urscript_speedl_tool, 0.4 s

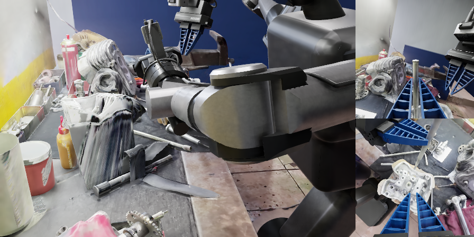R 21 233 1020, -28 90 -34, -76 0 65, 11. L -70 217 949, -27 -18 95, 94 -27 21, 12. Camera 432, 0 40 92, 100 0 0

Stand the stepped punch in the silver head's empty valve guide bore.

speedl(in_tool([0.000, 0.000, 0.000, 0.00, 0.00, 0.00]), a=5) # right
rq_move(230) # right
speedl(in_tool([-0.031, 0.020, 0.013, 0.00, 0.00, 0.00]), a=5) # left
rq_move(255) # left
